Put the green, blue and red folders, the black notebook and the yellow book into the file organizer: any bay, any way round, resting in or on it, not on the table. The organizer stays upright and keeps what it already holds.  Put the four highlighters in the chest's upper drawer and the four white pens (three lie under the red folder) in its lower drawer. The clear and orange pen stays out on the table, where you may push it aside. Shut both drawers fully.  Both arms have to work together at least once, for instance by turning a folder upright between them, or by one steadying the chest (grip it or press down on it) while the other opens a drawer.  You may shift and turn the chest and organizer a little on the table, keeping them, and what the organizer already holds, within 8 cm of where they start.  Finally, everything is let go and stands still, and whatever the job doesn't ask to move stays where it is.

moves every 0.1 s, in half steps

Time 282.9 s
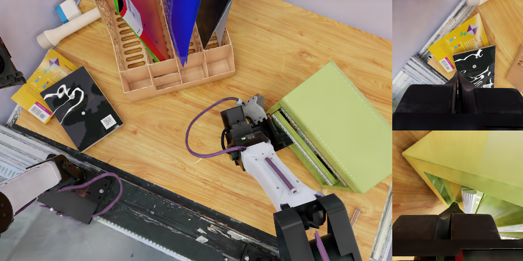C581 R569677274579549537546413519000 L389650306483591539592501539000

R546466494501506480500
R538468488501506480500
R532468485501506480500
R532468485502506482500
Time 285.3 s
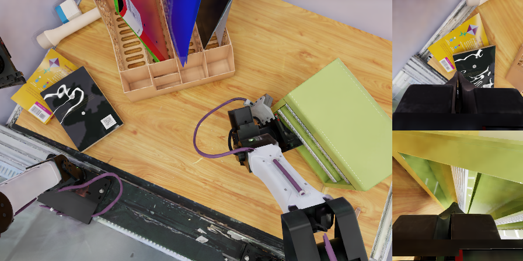C581 R574673273584542535538409518000 L389650306483591539592501539000

hold
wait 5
R482512476500504503500 L498516513504502502500
R466524450500508503500 L496534522508504503500
R433528437498512515514 L499572523507506502500
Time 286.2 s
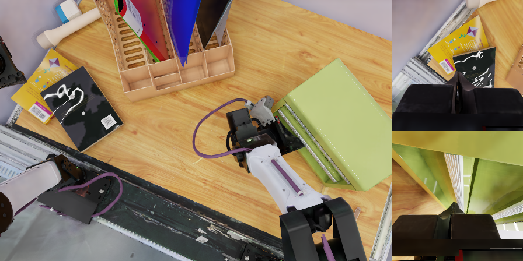C581 R573671270586538533535407513000 L389652307482590540592501539000

R403538431495512531506 L503604519503506500500
R360554448496514562508 L506610513499508499500
R334568455495518585500 L508602515499508499500
R324580462493522603508 L506578516503508500500
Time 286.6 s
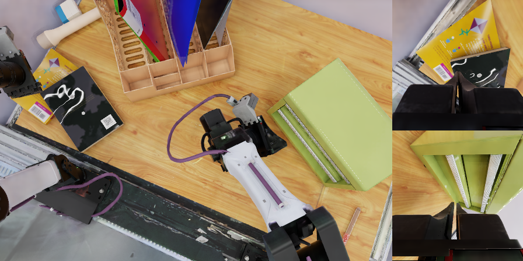C581 R556666271580545539549413499008 L390668305484592536592501538000

R318584464492524611505 L505562514504506502500
R315584461489522614508 L504552513504506502500
R311578462488520615505 L505548512503506500500
R305566465490518618509 L507546505
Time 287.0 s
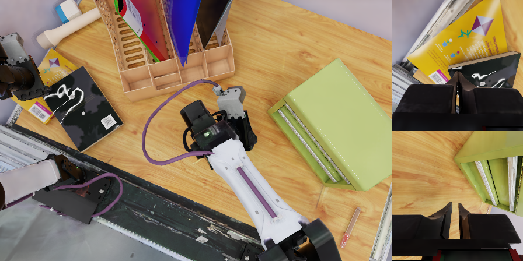C581 R537670274560569539578439486017 L390675306484591537593501538000

R301552469495516620506 L508542500499504499500
R295538474500514623508 L512540492496504498500
R289522482505512626505 L515538487492504497500
R287516484507508628508 L515538484490504495500
